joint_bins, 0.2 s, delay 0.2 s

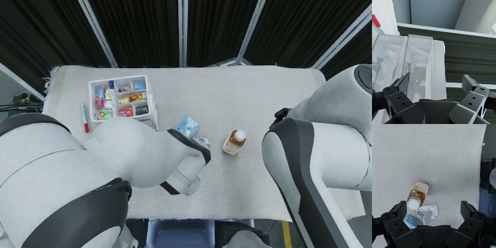R joints 0 -41 -1 -153 0 112 45, 332 -253 319, 1 1 -100, -100 2 -1, 85. L joints -15 22 -28 -151 87 72 47, 395 228 188, 58 81 11, -15 -3 99, 85. Camera 165 -6 872, 35 2 -94, 7 -100 1

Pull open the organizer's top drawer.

128 128 128 128 128 128 128 255 126 128 125 126 123 126 124 255
